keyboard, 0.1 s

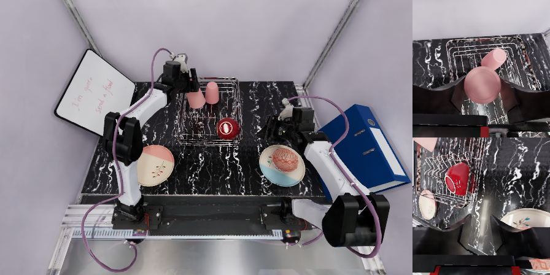R 232 693 422, -43 64 64, 88 45 14, 42. L -79 655 678, 36 45 82, 93 -27 -25, 66. Camera 854, -1 86 51, 100 1 0

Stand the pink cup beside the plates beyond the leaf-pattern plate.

R> a6 r7 w10 e1 j4 L> d1 r2 s7 k1 l4 x41
